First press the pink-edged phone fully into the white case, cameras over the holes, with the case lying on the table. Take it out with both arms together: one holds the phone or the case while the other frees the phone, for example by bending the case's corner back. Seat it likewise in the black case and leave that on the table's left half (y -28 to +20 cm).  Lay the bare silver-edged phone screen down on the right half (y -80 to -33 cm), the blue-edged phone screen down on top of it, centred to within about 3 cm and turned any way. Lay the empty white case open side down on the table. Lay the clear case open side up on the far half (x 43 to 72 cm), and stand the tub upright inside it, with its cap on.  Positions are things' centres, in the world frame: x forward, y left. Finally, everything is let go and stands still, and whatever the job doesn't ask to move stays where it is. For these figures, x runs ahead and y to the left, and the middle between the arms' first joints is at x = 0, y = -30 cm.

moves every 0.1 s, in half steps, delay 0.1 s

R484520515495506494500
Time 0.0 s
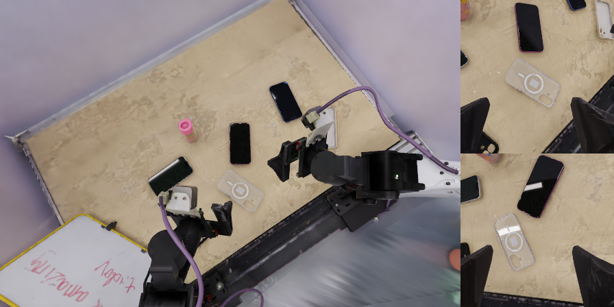C579 R529665281445563555583536542091 L484661253528552581593465489090

R468542530488512489500
R468538528488510489500
R454536532488512492500
R439520533486512498500
R425516547486516501500
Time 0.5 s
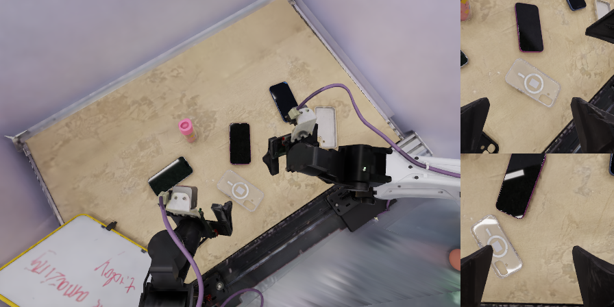C579 R527676286459574553590525534091 L484661253528552581593465489090

R435512541490514503500
R437518540488514502500
R435514541487514500500
R423518554486518498500
R440516543489514499500
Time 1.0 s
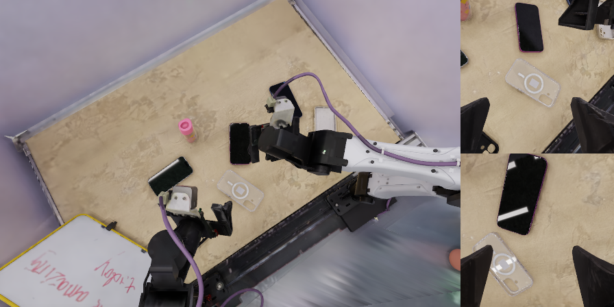C579 R516683294470581550595521522091 L484661253528552581593465489090

R447526537488514494500
R450528537487516493500
R439534548484520490500
R457532539487516490500
R476542524484514487500
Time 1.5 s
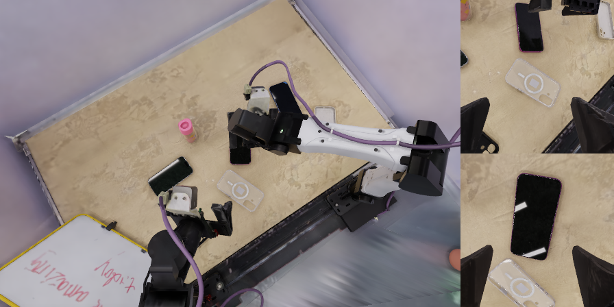C579 R506691302479586546598517513091 L484661253528552581593465489090

R487540516486514488500
R482540516487514490500
R485544517488514489500
R492536512490512490500
R492518509492510493500
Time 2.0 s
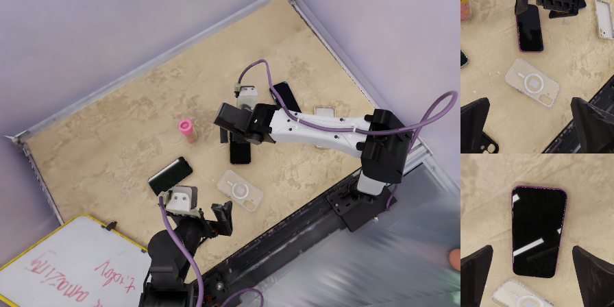C579 R503702305491592539600508504091 L484661253528552581593465489090

R495512507496508498500
R498510507
R499514506
R499516506
R499522506
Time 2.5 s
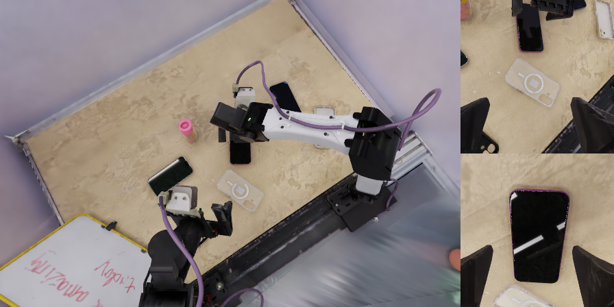C579 R502703305493592538600507502091 L484661253528552581593465489090

R501526504
R501526504
R501520504
R499512506
R499508506
